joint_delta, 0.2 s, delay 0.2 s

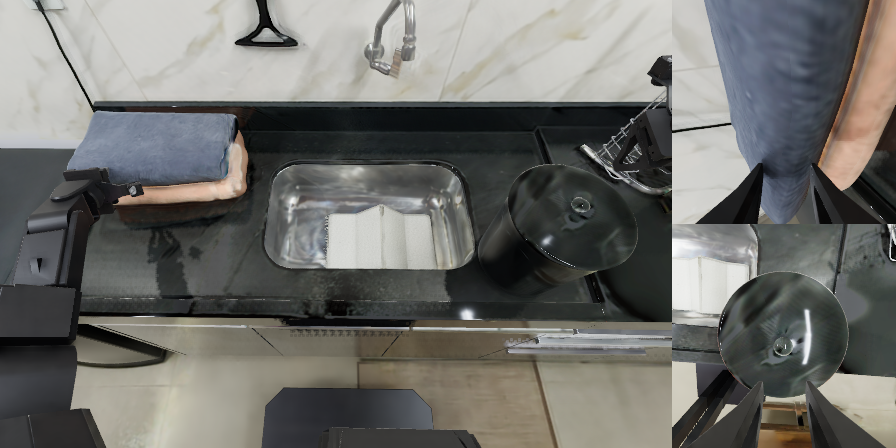R joints -117 65 113 -96 -101 -24 79, 458 -390 527, 20 2 -98, 10 -100 0, 33. L joints 37 -46 -20 52 -48 -29 5, 586 584 292, 83 20 -52, -52 -4 -85, 36. Camera 132 35 931, 47 2 -88, 2 -100 -1

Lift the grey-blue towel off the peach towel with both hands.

R500500500500500500500499 L493495503509504499498464
